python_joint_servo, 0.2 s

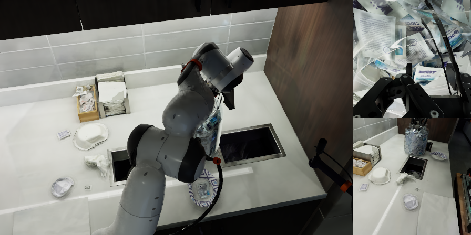R joints -36 31 0 -77 30 88 -116, 587 -262 216, 4 57 -82, -97 23 11, 52. Camera -359 -95 1322, 63 -8 -77, -13 -99 0
arm.servo_j([-0.627, 0.543, -0.004, -1.336, 0.529, 1.538, -2.027])
arm.gripper.move(0.052)

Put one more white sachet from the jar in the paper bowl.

arm.servo_j([-0.647, 0.534, 0.007, -1.371, 0.578, 1.537, -2.068])
